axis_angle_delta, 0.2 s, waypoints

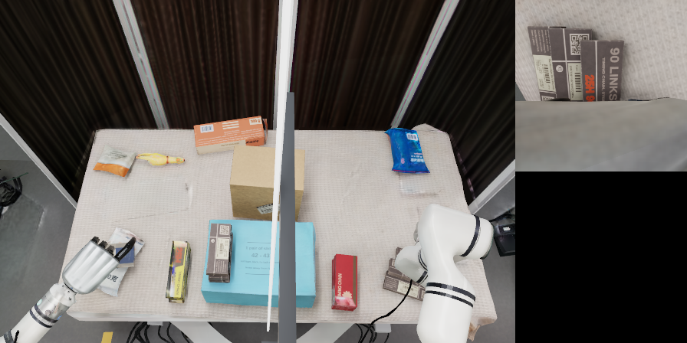R 369 -408 54, -25 8 -96, 92 -28 -26, 67, tips -21 80 131, -34 135 145, -31 76 88, -43 78 70, -59 76 60. L 300 362 207, 56 -34 -76, 43 -66 61, 88, tips 2 72 139, 15 145 149, 19 75 87, 34 77 76, 49 78 63. Camera -33 17 1200, 49 2 -87, 3 -100 -1

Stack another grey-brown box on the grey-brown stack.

right position: -0.8 0.5 -3.4; rotation: 0.98 -0.15 -0.14 0.1; gripper: 6.9; thumb: 0.0 0.1 -0.1; index: 0.0 -0.1 0.0; middle: 0.0 0.0 0.0
left position: 0.0 0.0 0.0; rotation: 0.00 -0.10 0.99 0.1; gripper: 9.0; thumb: 0.0 0.1 -0.1; index: 0.0 0.0 0.0; middle: 0.0 0.0 0.0
